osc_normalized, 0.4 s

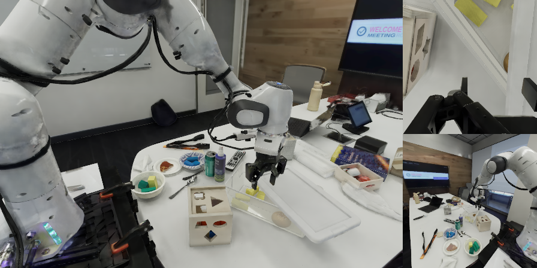R 609 -146 181, 1 1 -100, 98 -21 1, 68. Camera 138 -520 655, 46 77 -45, 86 -51 0

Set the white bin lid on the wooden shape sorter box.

[0.089, -0.095, -0.005, 0.000, 0.003, -0.005, -0.55]
